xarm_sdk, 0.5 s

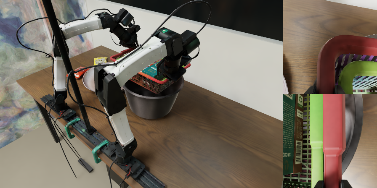R 291 -266 328, 47 26 -85, -4 -95 -31, 13. L 453 59 313, 65 -22 -73, 1 -96 29, 13. Camera -283 -571 759, 60 48 -64, 63 -77 1
right.set_servo_cartesian([290.7, -266.3, 328.1, -159.6, -25.5, -11.8])
right.set_gripper_position(122)
left.set_servo_cartesian([452.8, 58.7, 312.9, 158.1, -38.1, 14.5])
left.set_gripper_position(121)

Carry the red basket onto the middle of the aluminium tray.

right.set_servo_cartesian([282.8, -192.7, 344.7, -159.2, -29.2, -12.9])
right.set_gripper_position(0)
left.set_servo_cartesian([447.2, 131.0, 339.3, 156.2, -42.0, 15.2])
left.set_gripper_position(0)
